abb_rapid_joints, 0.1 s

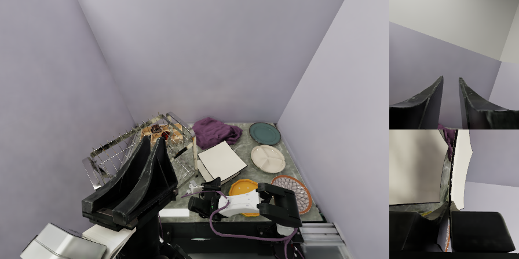R joints 77 111 58 -13 76 -22, 230 -28 112, 97 -11 -23, 22 -8 97, 5. L joints 55 35 116 -24 35 -67, 40 150 688, 72 3 69, -25 -92 30, 28. Camera -101 72 880, 67 2 -74, 0 -100 -3
T_ROB_R: MoveAbsJ [76.8,110.6,57.8,-13.3,75.6,-22.2], vmax, fine, tool0;
T_ROB_R: g_MoveTo 5.4;
T_ROB_L: MoveAbsJ [54.7,35.2,116.1,-24.0,34.8,-66.6], vmax, fine, tool0;
T_ROB_L: g_MoveTo 27.8;

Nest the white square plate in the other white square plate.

T_ROB_R: MoveAbsJ [76.7,117.9,60.5,-10.5,72.7,-20.5], vmax, fine, tool0;
T_ROB_R: g_MoveTo 0.0;
T_ROB_L: MoveAbsJ [54.7,35.2,116.1,-24.1,34.8,-66.6], vmax, fine, tool0;
T_ROB_L: g_MoveTo 27.6;
